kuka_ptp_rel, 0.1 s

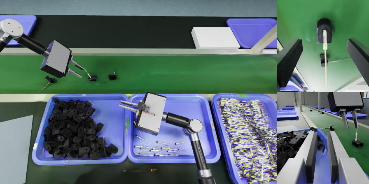R joints 100 -89 -94 -78 92 68 -92, 452 -39 145, 30 95 0, 95 -30 0, 9. L joints -134 -86 119 -61 -51 84 -116, 667 205 76, 2 -53 -85, 100 4 0, 44. Camera 253 -92 630, 47 -2 -88, -1 -100 2

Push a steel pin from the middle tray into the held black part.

END
